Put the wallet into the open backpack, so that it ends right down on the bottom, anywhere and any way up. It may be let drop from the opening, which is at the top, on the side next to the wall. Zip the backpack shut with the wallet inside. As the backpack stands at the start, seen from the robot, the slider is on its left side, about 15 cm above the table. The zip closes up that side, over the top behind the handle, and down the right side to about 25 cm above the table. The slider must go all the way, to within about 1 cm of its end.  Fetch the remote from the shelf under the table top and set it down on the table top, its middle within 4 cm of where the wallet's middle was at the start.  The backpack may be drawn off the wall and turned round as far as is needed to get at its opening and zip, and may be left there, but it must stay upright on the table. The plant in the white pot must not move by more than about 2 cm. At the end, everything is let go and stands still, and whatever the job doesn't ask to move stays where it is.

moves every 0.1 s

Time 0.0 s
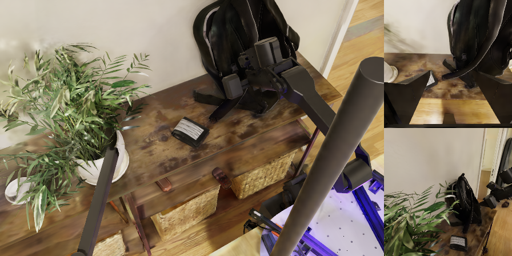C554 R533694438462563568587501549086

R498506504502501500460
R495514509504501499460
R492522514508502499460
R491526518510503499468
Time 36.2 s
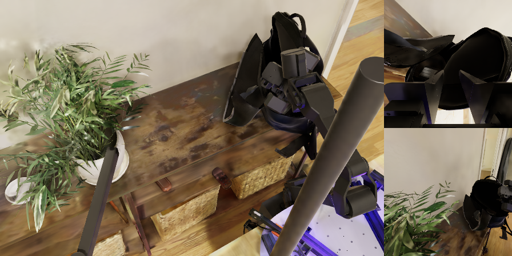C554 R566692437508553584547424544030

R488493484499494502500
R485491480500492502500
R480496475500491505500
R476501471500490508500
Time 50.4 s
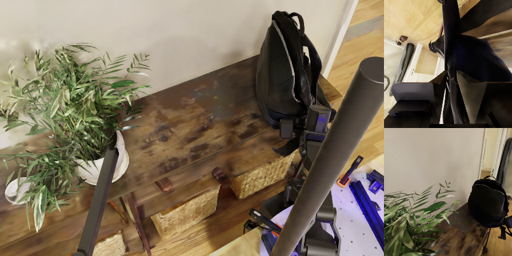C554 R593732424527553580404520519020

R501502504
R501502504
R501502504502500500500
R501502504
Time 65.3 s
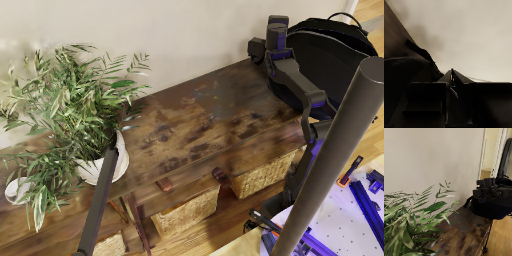C554 R567699490520527594498404528003

R502516507
R502516507
R502514506
R501514506
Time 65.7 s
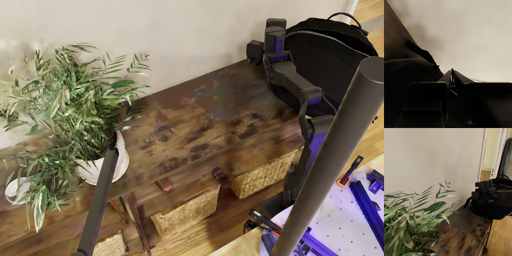C554 R567704493520527594497404528003

R502513504
R502510504
R502507502
R503506501
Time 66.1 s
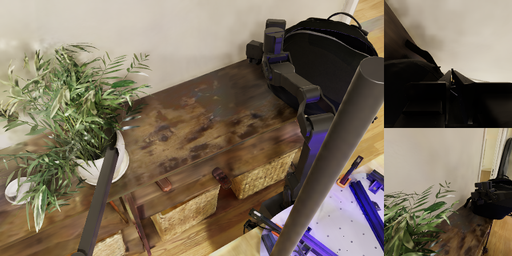C554 R567705494521526594497404527003

R502506500
R501506500
R501506500
R502506500
R501506500
R502507500
R501508500
R501506500
R502507500
R501504501499501499527
R501501502500501500527
R498502498500500500521
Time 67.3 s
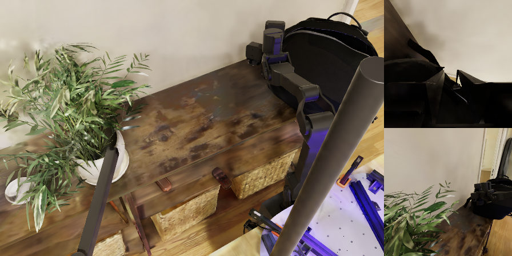C554 R567707494521527594497404528030

R495495492501499500500
R489499485499497504500
R485500481499497507500
R481503473497497515500
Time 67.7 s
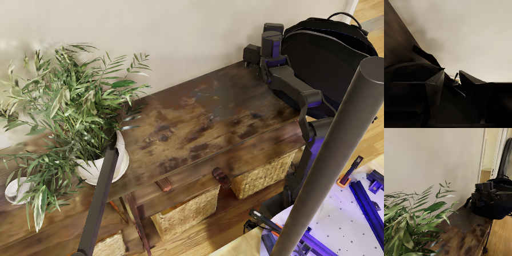C554 R562706488516529594503404529030

R476506468496496520500
R475509464494496527500
R475513463492496530500
R477516461489499531500
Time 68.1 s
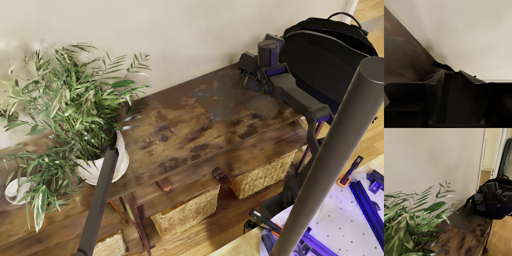C554 R552709473499541591536415538030

R480518459487501530500
R487522455484503528500
R492524452482505526500
R498528450481507523500
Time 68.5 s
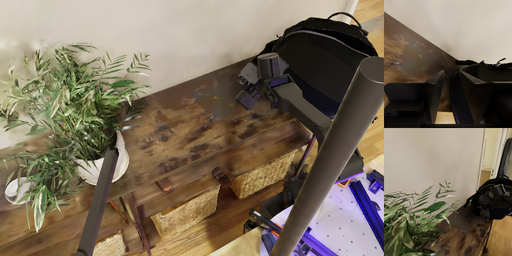C554 R548717455486557581566444551030

R502529450481508520500
R505530450480510518500
R505529450480511517500
R505531452480512515500
